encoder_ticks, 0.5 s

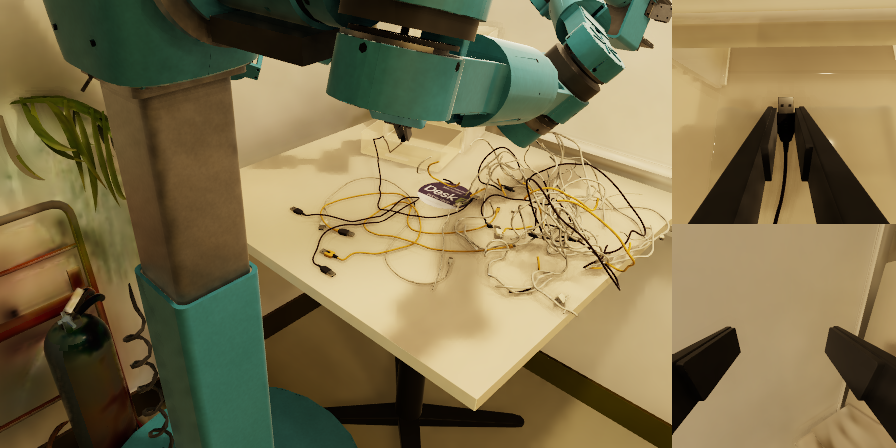R joints 164 -97 34 35 0 -52 -35, 877 -266 367, 90 -12 -43, -43 -1 -90, 71. L joints -134 -107 139 -29 8 56 -69, 738 206 40, 51 15 -85, 26 -97 -1, 14. Camera -332 -653 616, 59 61 -53, 72 -69 0
3913,942,2440,2448,2046,1457,1654,71,528,835,3633,1721,2136,2688,1268,14

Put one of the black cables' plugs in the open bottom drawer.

3910,943,2441,2451,2046,1456,1655,72,520,840,3689,1752,2095,2659,1242,33
